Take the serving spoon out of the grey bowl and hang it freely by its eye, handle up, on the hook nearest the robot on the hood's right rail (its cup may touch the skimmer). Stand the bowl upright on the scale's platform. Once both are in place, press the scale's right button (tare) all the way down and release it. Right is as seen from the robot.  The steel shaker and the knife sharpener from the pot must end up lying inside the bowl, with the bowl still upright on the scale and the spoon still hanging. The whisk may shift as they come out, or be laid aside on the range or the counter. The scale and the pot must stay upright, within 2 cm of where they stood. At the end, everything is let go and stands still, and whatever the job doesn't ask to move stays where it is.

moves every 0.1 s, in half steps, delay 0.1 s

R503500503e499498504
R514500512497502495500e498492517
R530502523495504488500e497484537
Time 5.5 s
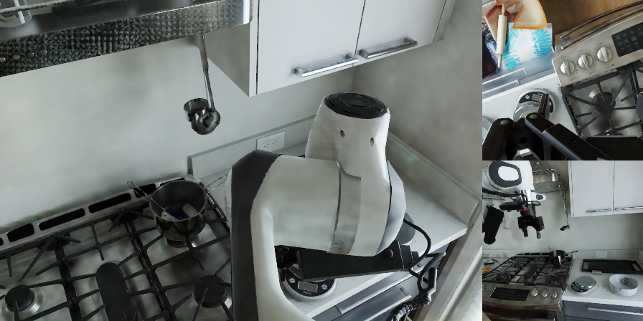C541 R530652349496600505401497485088e516596228

R554502541490506478500e496476563
R573500563486508470500e494468593
R591500584483510462500e494462624
R604504603480510456500e493462649
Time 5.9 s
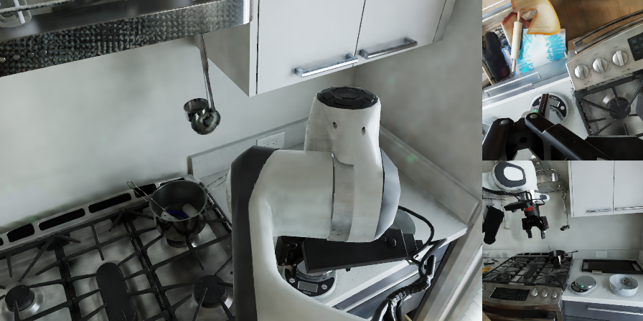C541 R538653354508600500401508487088e516594236

R615508621478510449500e493468676
R625514637476510445500e495478696
R632520651476510442500e499494713
R634530663477508441500e502512724
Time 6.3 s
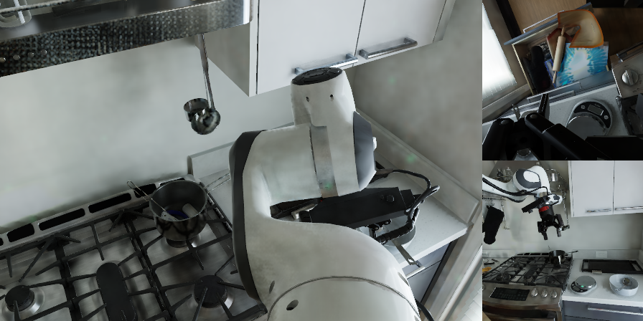C541 R555656369534593489406532487088e516591258

R635540672476506439500e507534733
R634552679477502438500e512558735
R630566683478500439500e519582733
R624582684481498439500e522606725
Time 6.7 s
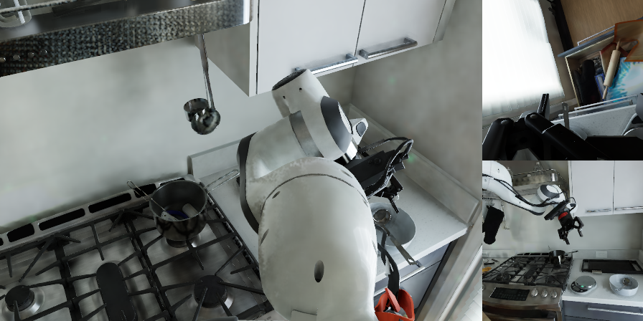C541 R572662388558579480419555482088e516594284

R617596680483496440500e526628715
R609610671485494444500e529648699
R600620660488492447500e530664679
R590628646489492451500e531676657
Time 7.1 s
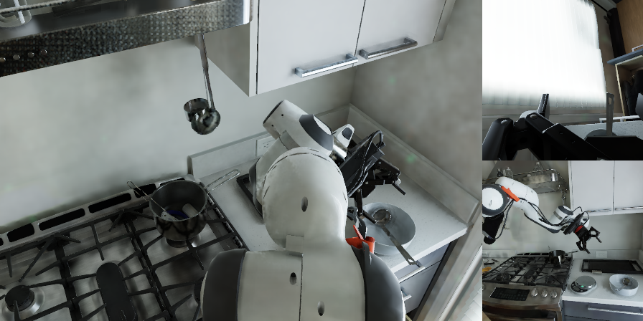C541 R589678412580555476440575471088e519609312

R581632630492490454500e531684635
R572634612494490458500e530686613
R562630593494490461500e527682592
R554622575496492465500e525676572
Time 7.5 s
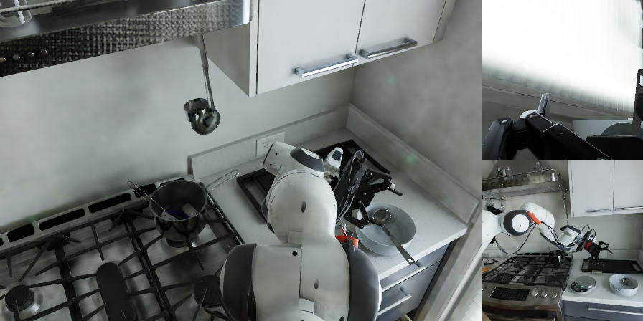C541 R601702431593531482464584461088e523635332

R544610559498494469500e522664554
R537596545501496474500e517646538
R529578533501496480500e515624526
R524556524503498484500e513598516
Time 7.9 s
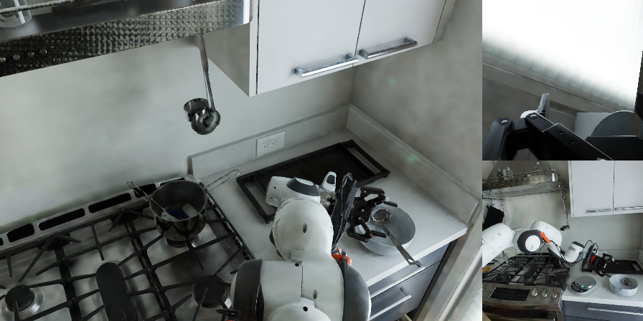C541 R606720438598518487478587456088e526654339

R517532514505500488500e508570509
R511510509504502493500e506546505
R506496505504504495500
R504490501505504497500
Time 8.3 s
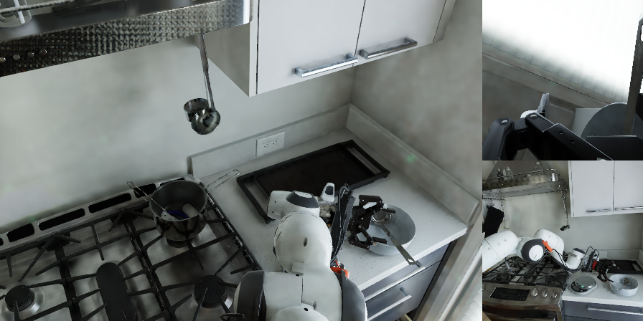C541 R608725439598514489482588455088e527662341

R504490501
R504492498
R504494498
R503498497
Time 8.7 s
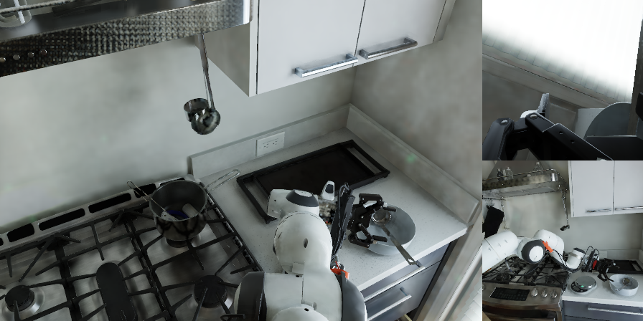C541 R608724440598514488482588457088e527663341

hold
hold
hold
hold
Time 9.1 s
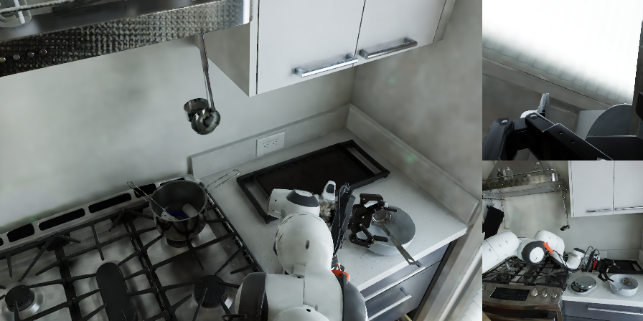C541 R609724439598513487482589457088e527664341

hold
hold
R498526487499500502460
R494552474499500502460
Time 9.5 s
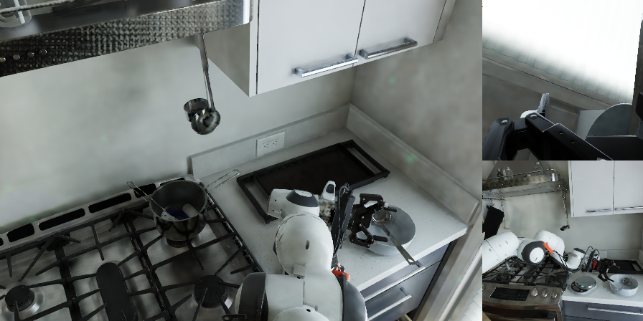C541 R609724439598513487482589458086e527664341

R494554474499500502460
R499566465497502503463
R503564463497502503472
R506556466497500503481
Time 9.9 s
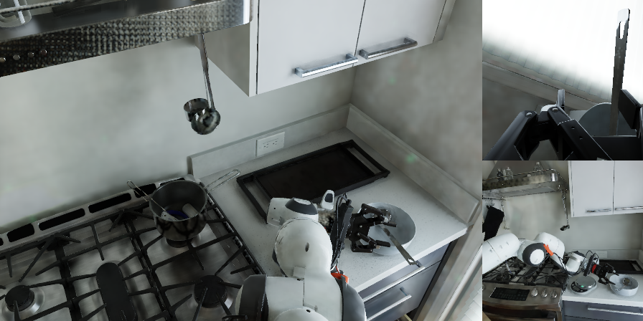C541 R608732436598514486482589458054e527666341

R519544469500500503490
R528530477
R533518483
R529512491
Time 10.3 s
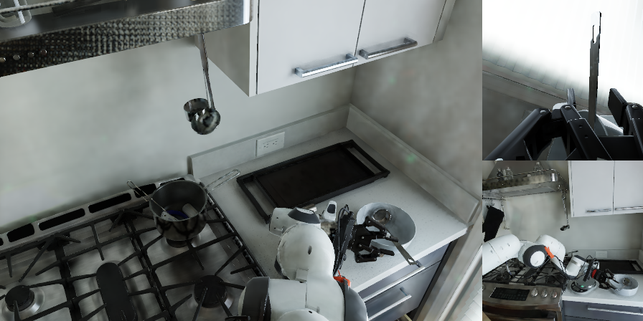C541 R611739432598513484481589458039e529668341

R525512495499496504500
R521512497499494504500
R520512499497494503500
R521512500497494503500
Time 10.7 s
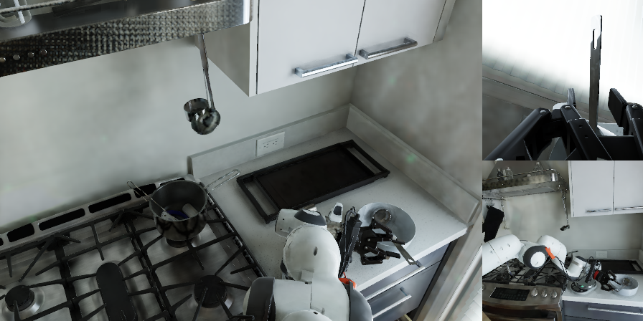C541 R614739431598514484480589458039e530668340

R521512500497494503500
R523512501497494503500
R517510502499494502500
R513508503499494502500
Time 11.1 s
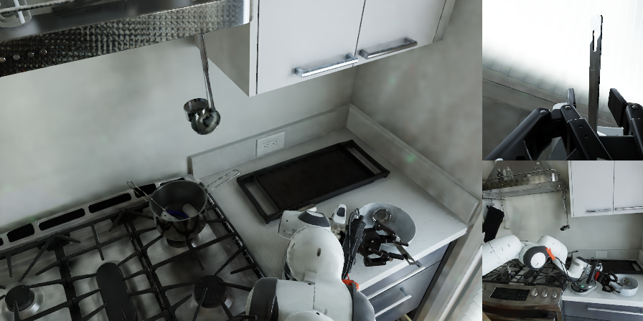C541 R617740430598514484480589458039e532668340

R508506507499494502500
R505506507500494503500
R505504507500494503500
R505504507500494503500
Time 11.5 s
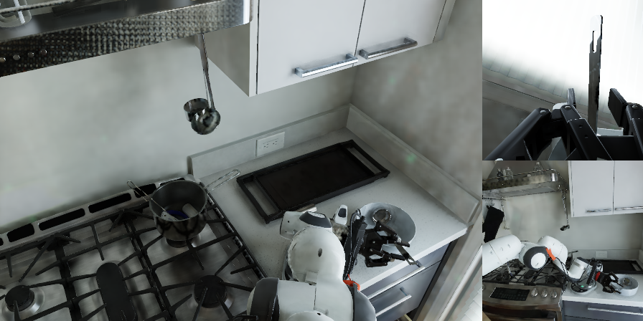C541 R617740430598514484480589458039e532668340

R505502504
hold
hold
R495498496
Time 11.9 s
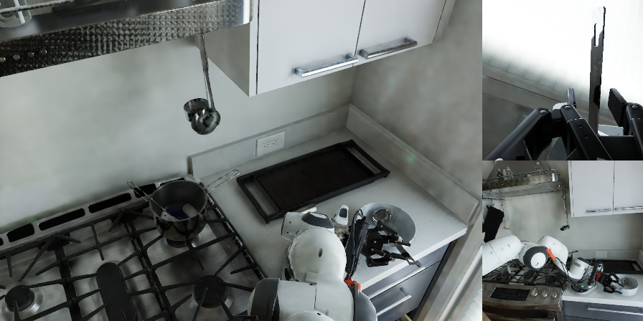C541 R618741431598515486481588458039e532668340

R495496496
R495494496
R497494497
R498494499
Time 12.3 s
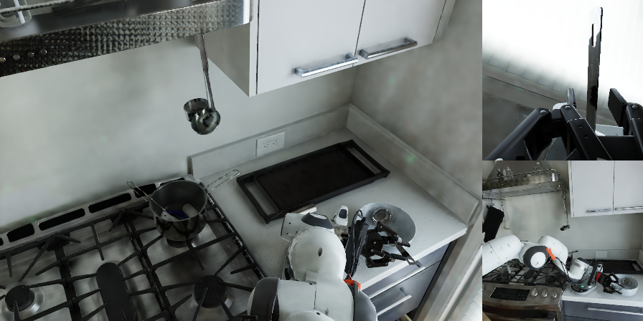C541 R618741431598515486481588457039e532668340

hold
hold
hold
R500504500
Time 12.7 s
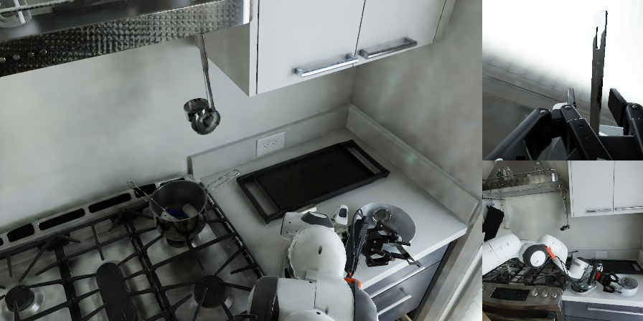C541 R618740431598515486481588457039e532666340

R500504500
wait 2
R500502500500500500460
R500502500500500500460
R500502500500500500462
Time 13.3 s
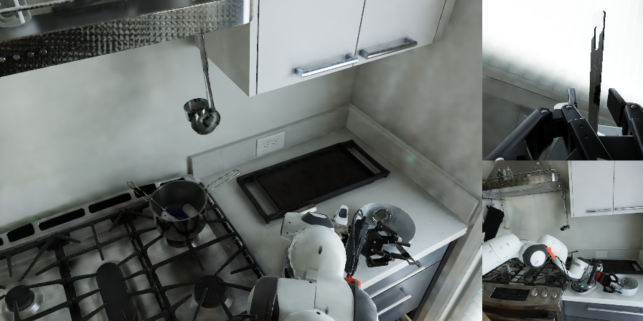C541 R618741431598515486481588457028e532666340

R500502500500500500472
R500502500500500500481
R500502500500500500490
hold
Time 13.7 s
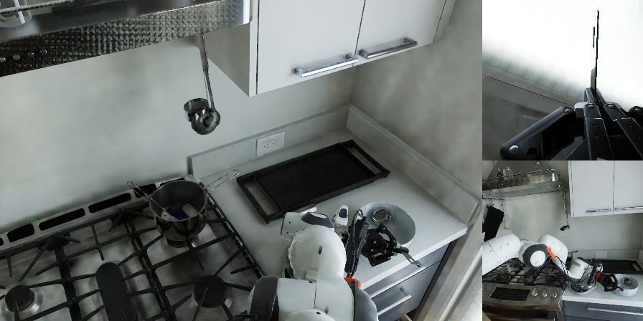C541 R618741431598515486480588457003e532666340

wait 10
R501482498
R501462496
R497432495
R494404492
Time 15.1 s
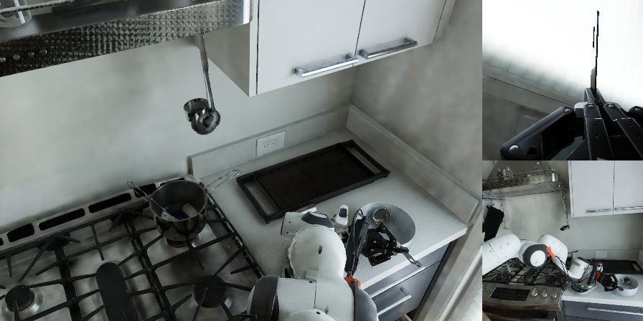C541 R618739431598515486481588458003e532664340

R487376494
R481360491
R476362488
R473370485493502502497
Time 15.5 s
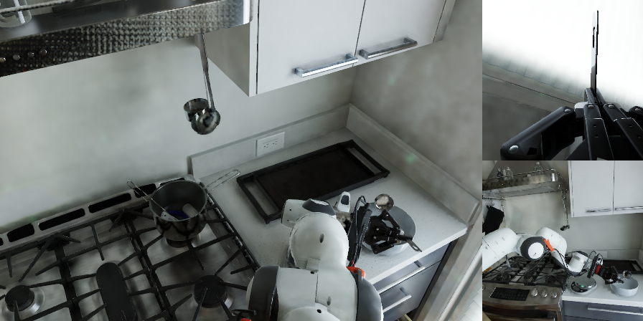C541 R617723432598515487481590460003e531655338

R476408482492502501497
R483442480492502501497
R486470480493502499497
R490482481493502499497
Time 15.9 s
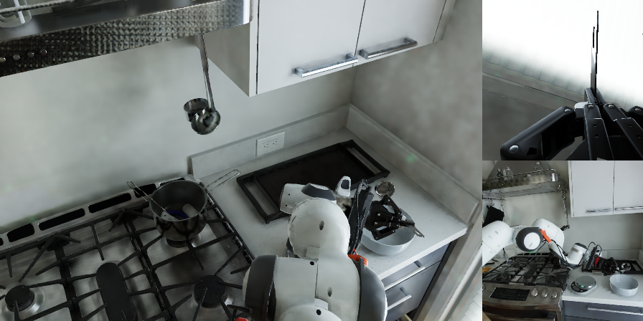C541 R615714432598516488480589460003e530647337

R492484485493502499497
R492480488494502498497
R494476492
R494480495
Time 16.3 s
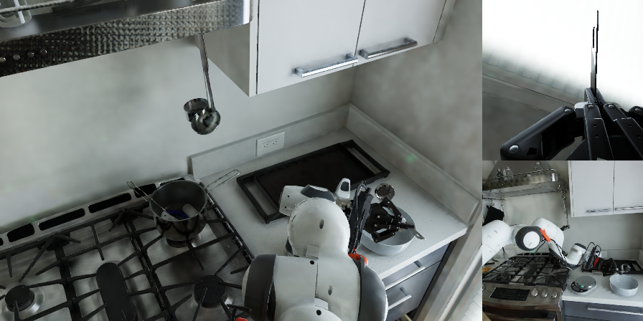C541 R615714430598515486480589458003e530645336

R496486499
R500494500
hold
R504504501
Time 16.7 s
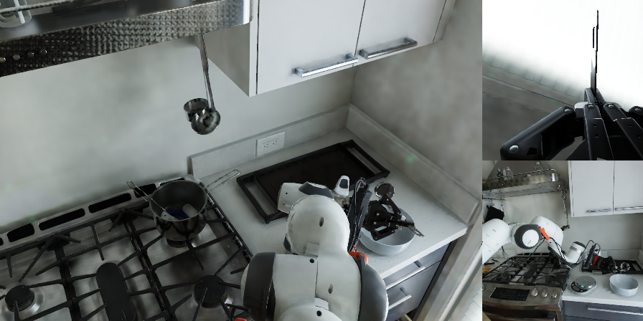C541 R614711430598515486480588457003e530643336

R503504503
R505502504
R505502504
R505502504
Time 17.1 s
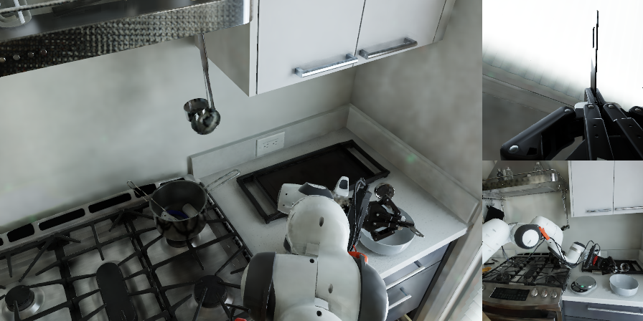C541 R614712430598515486481588457003e530643336

R503502503
R502504504
R502504504
R502504504
R502504504
R502504504
R502504504
R502504504
R502502504
R500500506
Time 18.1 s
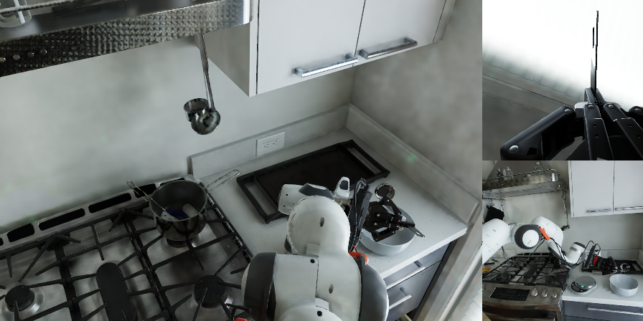C541 R614712430598514486481588456003e530644336

R500500503
hold
hold
hold
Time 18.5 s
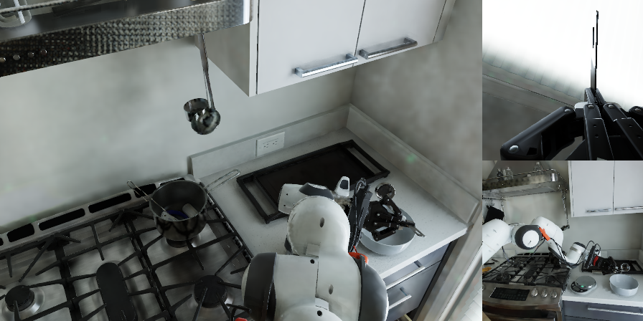C541 R614712430598514486481588457003e529644336

R476480503495494496497
R451458505491488492497
R420428505483480486497
R393404498476474482497
R379384488473472479497
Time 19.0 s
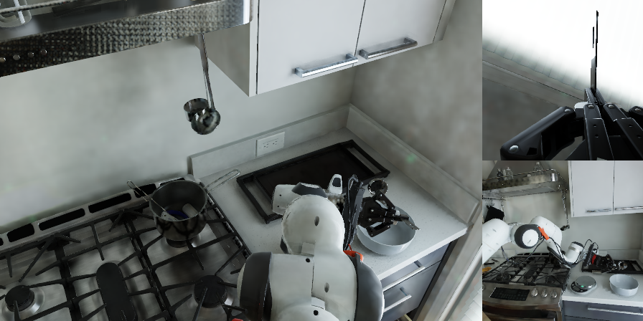C541 R609708434599510492488588454003e527642335

R375376479470470480497
R379374472469470478497
R384378466469470478497
R388382464469470478497
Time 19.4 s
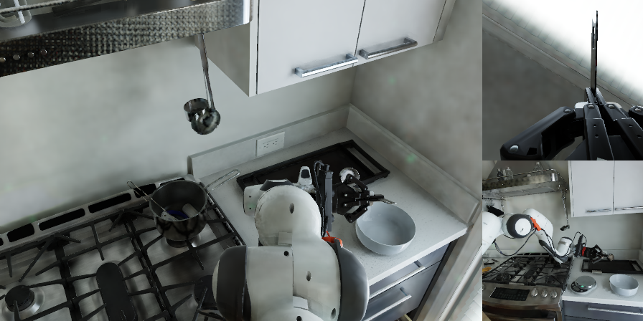C541 R590692438600499507505583444003e519631331

R389384463467470477497
R389386463467470477497
R387388463470468477497
R387390463471466478497
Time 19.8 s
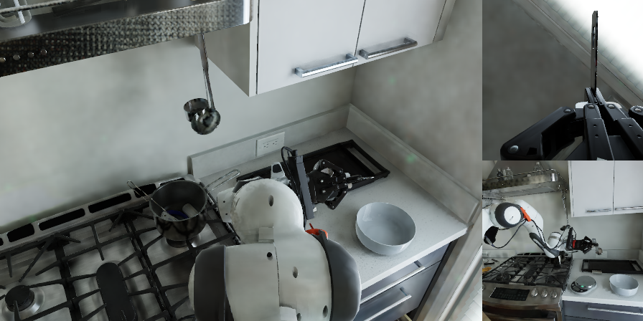C541 R571675440596489526526572436003e512617321

R387394463471466478497
R388398464471464478497
R388402467470460480497
R387408469472458481497
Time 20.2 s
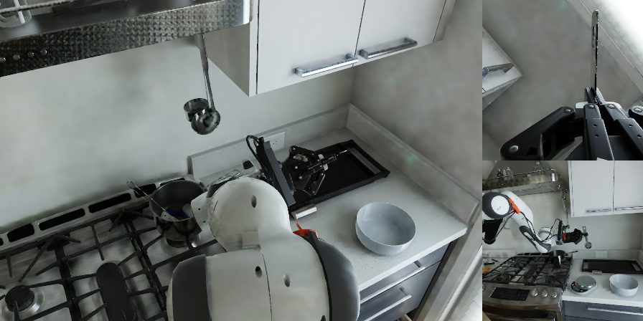C541 R555661440589482541543563435003e509608312

R387410469472456481497
R386412467473456482497
R385414465473454482497
R385418465473454482497
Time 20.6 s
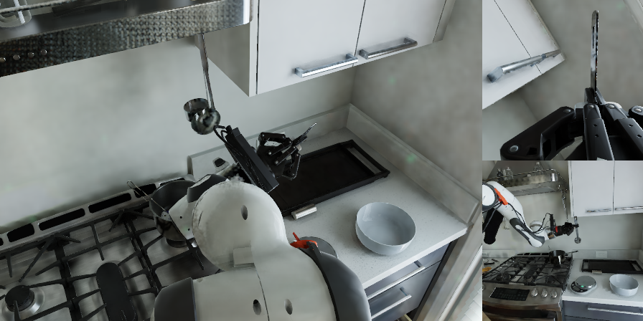C541 R534645441574479564564550442003e508599298

R388422464475454483497
R389426463476454482497
R391428464477454483497
R391430467477454483497
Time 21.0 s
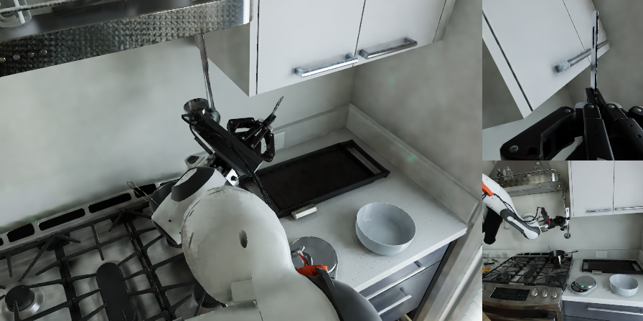C541 R515632442554480582581539456003e508594285

R391432467477454483497
R389432473477454483497
R386430479480454483497
R397436493483462486497
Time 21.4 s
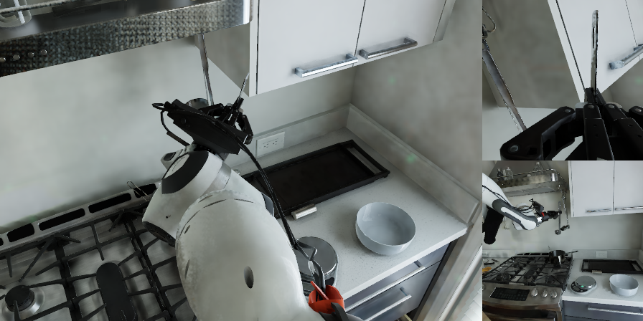C541 R499622440534485593591529472003e509591276

R410446507485468487497
R418456519485474490497
R445476518488482492497
R446480532490484494497
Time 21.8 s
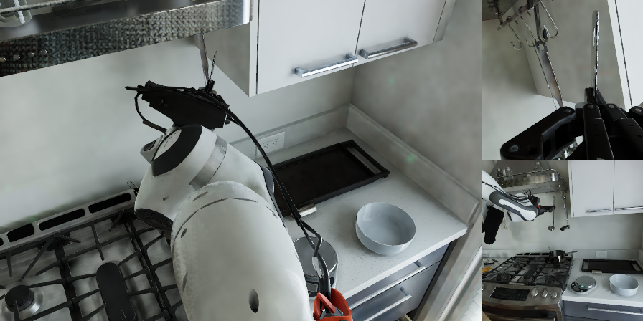C541 R485612441517488598596523486003e509591274

R441486544491486495497
R430484556491484495497
R444490547493488496497
R447492555491492498497
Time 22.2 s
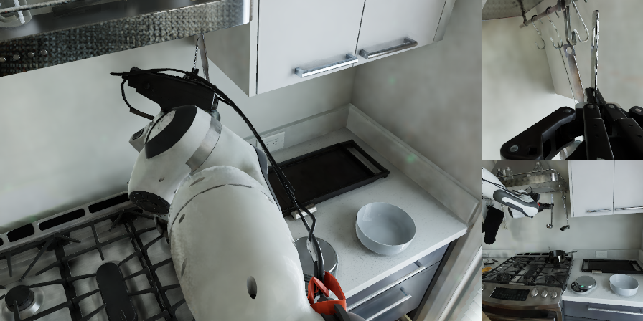C541 R475607446509490599598519493003e508592279

R448492561491494498497
R447492565491494498497
R452492559493494499497
R459496554493496499497
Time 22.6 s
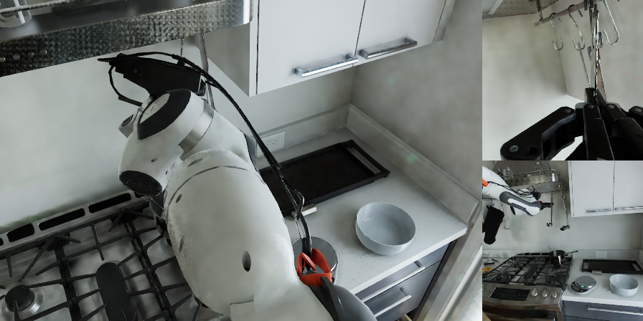C541 R470605453507491599598518495003e507594286

R465498547494496500497
R469500539494496500497
R471500533494496500497
R476502527494498500497
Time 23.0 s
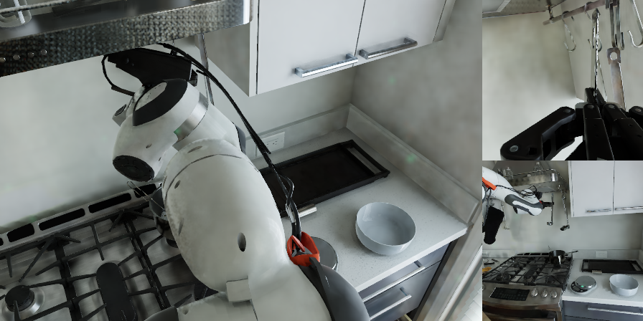C541 R465604459506492599598517496003e506597293

R479502524494498500497
R480502520494498500497
R482502518494496500497
R482502518494496500497
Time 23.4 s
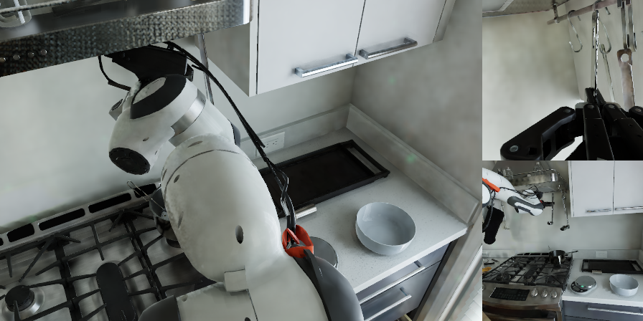C541 R463603463506492600598517496003e505599297

R485504514494498500497
R489506509
R490508505
R492506501
